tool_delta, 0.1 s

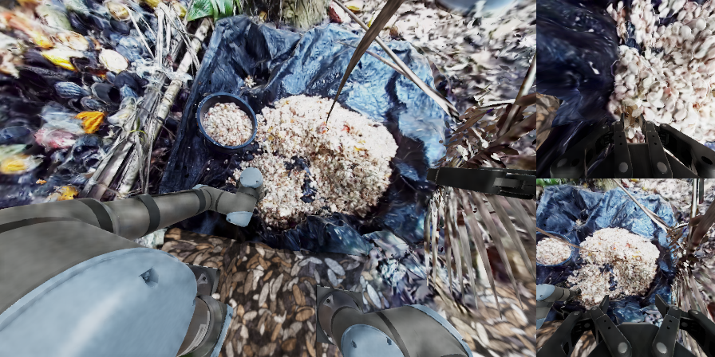R 316 269 102, 5 87 49, 99 3 -15, 88. L -104 776 179, -5 100 -5, 73 7 69, 31. Camera 803, -6 93 37, 100 7 0

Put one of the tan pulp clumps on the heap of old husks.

R500500500500500500501 L524478448500500500470
